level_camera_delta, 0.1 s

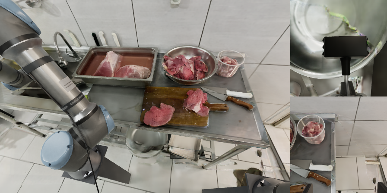R 544 234 322, 11 86 49, 98 0 -21, 87. L -712 704 638, -7 100 0, -17 -1 -99, 7. Camera 919, -8 81 59, 100 10 0

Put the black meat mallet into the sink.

L537595487501499504494
